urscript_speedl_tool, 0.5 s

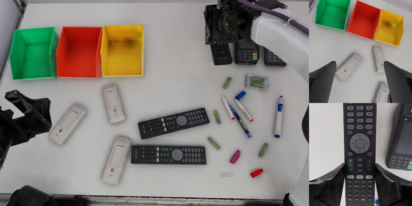R 168 590 481, -4 78 63, 100 -1 6, 50. L -289 461 206, -9 33 94, 96 -23 18, 86. Camera 703, -3 91 42, 100 4 0

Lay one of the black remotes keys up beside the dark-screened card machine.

speedl(in_tool([-0.019, 0.018, 0.083, -0.02, 0.00, 0.01]), a=5) # right
rq_move(148) # right
speedl(in_tool([0.000, 0.000, 0.000, 0.00, 0.00, 0.00]), a=5) # left
rq_move(0) # left
